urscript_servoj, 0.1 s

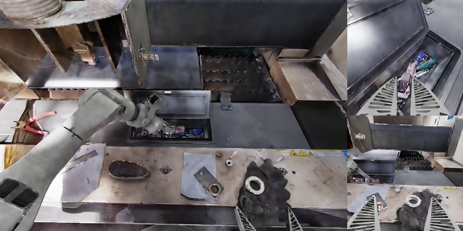R joints -128 3 8 -162 5 -17 5, 334 -260 118, 92 0 -39, 0 -100 1, 119. L joints -5 15 50 -55 -22 54 -39, 680 -6 -28, 28 -49 -82, -75 -65 13, 30. Camera 279 -31 616, 59 1 -81, 2 -100 0
servoj([-2.2353, 0.0484, 0.1419, -2.8313, 0.0891, -0.2956, 0.0905]) # right
rq_move(2) # right
servoj([-0.0886, 0.2647, 0.8691, -0.9651, -0.3834, 0.9420, -0.6769]) # left
rq_move(191) # left

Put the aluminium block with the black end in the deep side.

servoj([-0.1186, 0.2223, 0.8966, -0.8679, -0.3698, 0.9057, -0.6994]) # left
rq_move(163) # left
